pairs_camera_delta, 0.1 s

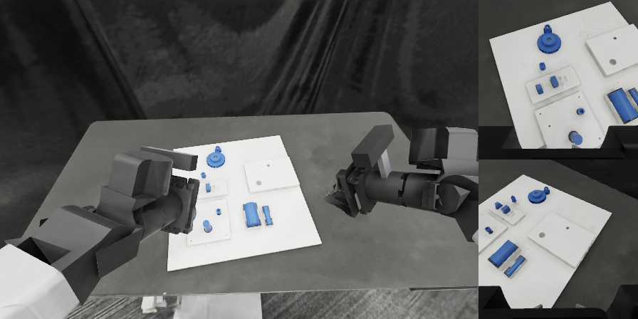R 215 79 461, -55 -4 83, 71 -56 44, 40. L -116 122 448, 19 -3 98, 97 17 -18, 31. Camera 544, -2 -61 -79

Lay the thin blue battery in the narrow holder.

R: position x=+0 y=+0 z=+0 rotation rx=-0.1 ry=+0.0 rz=+0.0 grip=-1 | L: position x=-31 y=+6 z=-12 rotation rx=+5.3 ry=+6.7 rz=+5.5 grip=+1
